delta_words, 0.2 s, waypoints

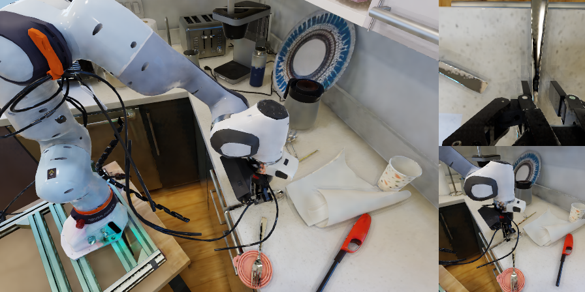R 116 634 401, 0 100 -1, -28 1 96, 27. Camera 658, 0 71 71, 100 0 0

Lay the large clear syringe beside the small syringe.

R left 1 up 22 tipaway 0 open 1
